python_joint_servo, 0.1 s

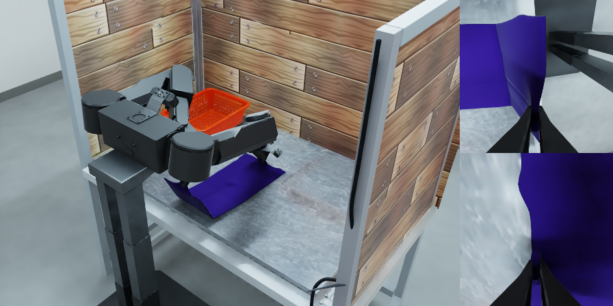R joints -76 -3 118 -30 118 -40 -41, 596 -30 20, 21 -2 -98, -98 2 -21, 8. L joints 85 -3 -110 135 92 36 -70, 143 -16 163, -17 2 -99, -98 9 17, 8. Camera -787 -993 1208, 64 53 -56, 64 -77 0
right.servo_j([-1.328, -0.044, 2.062, -0.524, 2.065, -0.700, -0.722])
right.gripper.move(0.008)
left.servo_j([1.477, -0.046, -1.912, 2.351, 1.612, 0.630, -1.222])
left.gripper.move(0.008)

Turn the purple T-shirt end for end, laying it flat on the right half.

right.servo_j([-1.402, 0.011, 2.029, -0.624, 2.019, -0.684, -0.781])
right.gripper.move(0.000)
left.servo_j([1.479, -0.054, -1.927, 2.352, 1.602, 0.607, -1.218])
left.gripper.move(0.000)
